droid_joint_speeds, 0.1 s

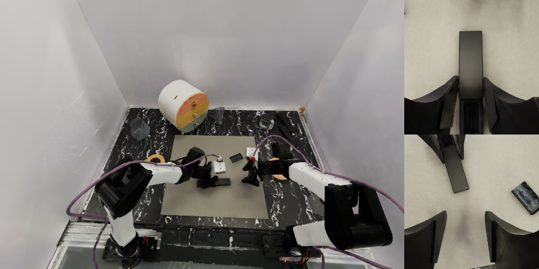R joints 5 84 39 -18 -56 -56, 271 -161 83, 20 84 -50, 97 -23 -1, 56. L joints -41 109 54 7 36 31, 264 -32 27, 3 -79 -61, -100 -6 3, 34. Camera -81 8 817, 62 2 -78, -1 -100 -3

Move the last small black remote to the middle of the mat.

[-0.01, 0.00, -0.01, 0.00, 0.00, -0.01, 0.37, 0.00, 0.02, -0.02, 0.06, 0.00, -0.02, 0.80]
